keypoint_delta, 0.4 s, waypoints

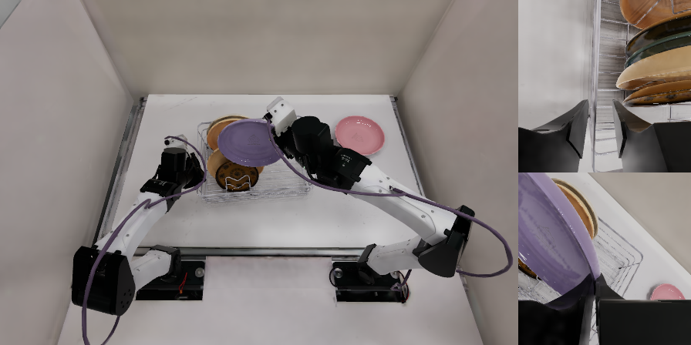R 57 610 473, -46 36 81, 74 -36 57, 4. L -206 821 465, 11 67 74, 94 -31 14, 26. Camera 940, 0 87 50, 100 0 0

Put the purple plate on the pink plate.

R565512518532509514533526500 L488463490507504495490502498
